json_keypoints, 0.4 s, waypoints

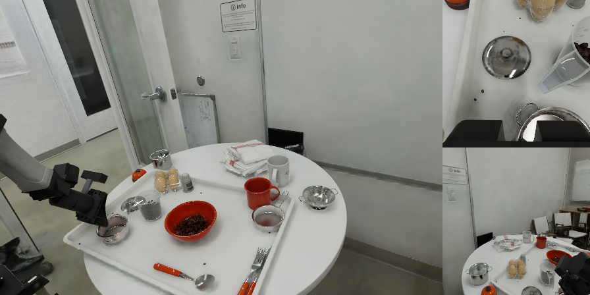R 364 232 39, 61 2 -79, 9 -100 4, 6. Camera 72 -517 592, 72 54 -44, 54 -83 -14
{"arm": {"points": [290.6, 229.0, 134.4, 362.6, 244.8, 38.9, 364.9, 219.2, 39.8]}}

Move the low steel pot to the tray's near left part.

{"arm": {"points": [288.5, 230.9, 132.9, 361.5, 243.6, 38.0, 363.1, 223.7, 38.6]}}
